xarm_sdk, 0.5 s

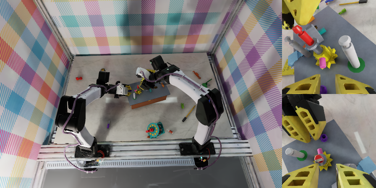R 347 11 182, 16 66 -73, 97 -25 -1, 20. L 330 84 132, 11 -90 -41, -90 9 -43, 17. Camera -162 21 959, 49 -1 -87, -2 -100 -1
right.set_servo_cartesian([347.0, 11.4, 182.5, -179.0, -42.9, 74.9])
right.set_gripper_position(172)
left.set_servo_cartesian([330.3, 84.2, 132.1, -133.7, -53.1, -135.4])
left.set_gripper_position(144)

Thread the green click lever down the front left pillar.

right.set_servo_cartesian([392.6, -58.6, 178.1, -183.0, -30.9, 66.4])
right.set_gripper_position(234)
left.set_servo_cartesian([309.8, 97.7, 144.7, -154.2, -53.8, -110.6])
left.set_gripper_position(201)
